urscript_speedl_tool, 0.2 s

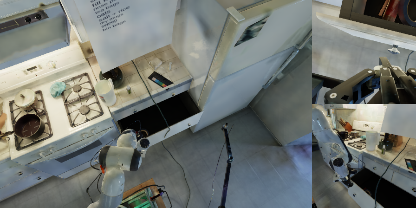R -142 1676 449, -18 97 17, 76 3 65, 0. Camera 1436, 0 89 46, 100 0 0

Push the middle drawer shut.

speedl(in_tool([0.059, 0.012, 0.014, 0.01, 0.08, -0.01]), a=5)
rq_move(254)
